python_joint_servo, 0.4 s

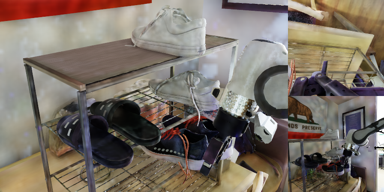R joints 16 -24 3 -146 19 135 -8, 425 186 371, 16 27 -95, -25 94 23, 88. Camera 109 722 837, 66 -63 -40, -69 -72 0
arm.servo_j([0.276, -0.424, 0.055, -2.556, 0.329, 2.360, -0.133])
arm.gripper.move(0.088)

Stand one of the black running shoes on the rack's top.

arm.servo_j([0.277, -0.457, 0.024, -2.633, 0.355, 2.546, -0.183])
arm.gripper.move(0.044)
